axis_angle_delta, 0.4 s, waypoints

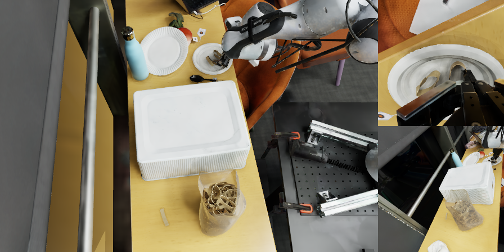R 556 -446 25, 34 -10 -93, 28 96 0, 2. Camera 656 355 1009, 2 -45 -89, -100 -4 0

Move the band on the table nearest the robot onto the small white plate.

position: -0.4 0.1 1.5; rotation: -0.49 0.85 0.18 0.1; gripper: 1.7
